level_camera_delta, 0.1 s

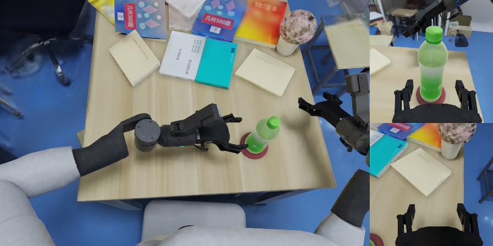R 384 688 356, -18 55 81, 97 -2 23, 72. L 154 670 239, 96 26 13, 13 -1 -99, 71. Camera 831, 0 93 37, 100 0 0

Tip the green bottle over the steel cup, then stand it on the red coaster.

L493492500501500500501
